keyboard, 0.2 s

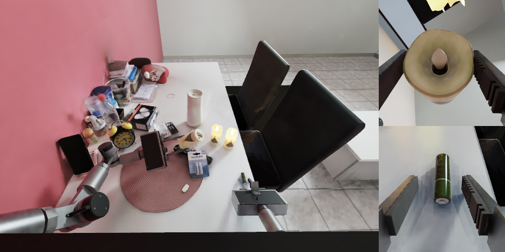R 228 660 327, -1 54 84, 100 1 1, 38. L -30 555 451, 96 -14 22, -26 -47 84, 52. Base. Camera 674, -1 71 71, 100 1 0

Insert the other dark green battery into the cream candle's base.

R> d2 w1 x38 L> x41
